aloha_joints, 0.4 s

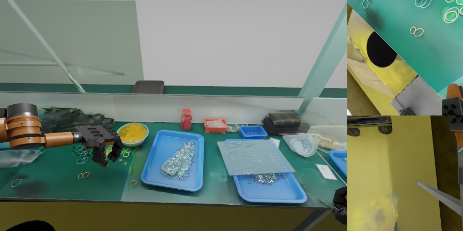R joints 59 -62 62 56 -103 -78 -11, 440 -712 800, 16 14 -98, -67 74 0, 7, tips -97 -83 139, -80 -91 135, -54 -103 133, -38 -90 42, -19 -109 34. L joints -134 -22 -31 105 -36 -18 136, 580 299 935, -40 4 -92, 91 -8 -40, 48, tips -96 74 149, -102 123 152, -77 141 150, -38 91 41, -19 109 34. Torso joints 583. Base. Camera 93 2 1553, 81 0 -59, 0 -100 0
[-2.347, -0.392, -0.548, 1.832, -0.631, -0.321, 2.367, 0.32, -0.096, 0.074, 0.149, -0.102, 0.123, 0.152, -0.077, 0.141, 0.150, -0.038, 0.091, 0.041, -0.019, 0.109, 0.034, 1.036, -1.086, 1.085, 0.970, -1.806, -1.355, -0.191, 0.05, -0.097, -0.083, 0.139, -0.080, -0.091, 0.135, -0.054, -0.103, 0.133, -0.038, -0.090, 0.042, -0.019, -0.109, 0.034, 0.583, 0.000, 0.000, 0.000]

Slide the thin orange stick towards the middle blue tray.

[-2.347, -0.392, -0.548, 1.832, -0.631, -0.321, 2.367, 0.32, -0.096, 0.073, 0.150, -0.101, 0.123, 0.152, -0.077, 0.140, 0.150, -0.037, 0.091, 0.042, -0.019, 0.109, 0.034, 1.037, -1.088, 1.084, 0.967, -1.806, -1.356, -0.189, 0.00, -0.102, -0.088, 0.133, -0.084, -0.093, 0.129, -0.044, -0.076, 0.097, -0.038, -0.091, 0.042, -0.019, -0.109, 0.034, 0.583, 0.000, 0.000, 0.000]
